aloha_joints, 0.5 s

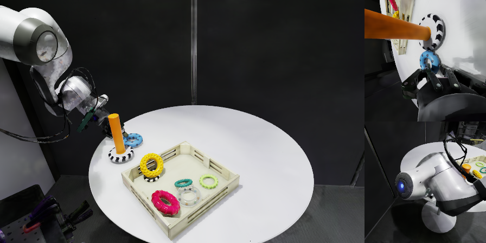R joints 25 54 22 -92 -69 107 56, 560 291 26, 36 -64 -68, -34 59 -73, 37. Camera 191 -506 568, 60 64 -49, 72 -69 -2
[0.430, 0.937, 0.385, -1.606, -1.201, 1.859, 0.979, 0.43]

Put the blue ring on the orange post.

[0.416, 0.932, 0.389, -1.621, -1.205, 1.892, 0.981, 0.43]
